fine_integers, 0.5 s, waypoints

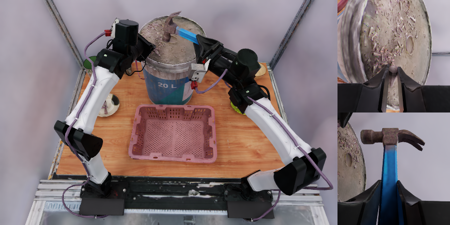R 390 -68 484, 60 78 16, -1 -18 98, 25. L 459 97 399, 88 -19 -43, 23 -62 75, 14. Camera -175 5 968, 51 3 -86, 2 -100 -2
38953,-6802,48357,6696,16799,20341,2462,45866,9679,39935,20792,8438,11796,1419

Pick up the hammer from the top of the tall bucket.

38927,-6780,48348,6696,16798,20341,0,47237,9515,38621,20635,8908,11924,0
